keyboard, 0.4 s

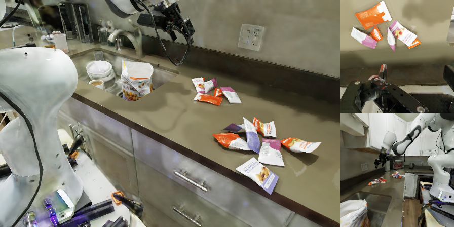R 52 258 852, 41 86 29, -67 7 74, 89. Camera 493, 0 58 82, 100 -1 0

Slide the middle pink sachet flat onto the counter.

> w1 x1
